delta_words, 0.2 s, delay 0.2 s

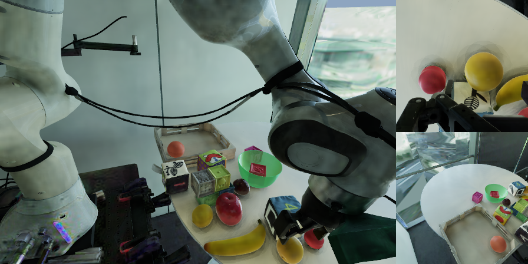R 242 408 271, -2 99 15, -99 1 -15, 83. Camera 493, 2 47 88, 100 -4 0

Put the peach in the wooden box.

R right 1 up 2 tipaway 1 ccw 1 tipleft 1 close 1
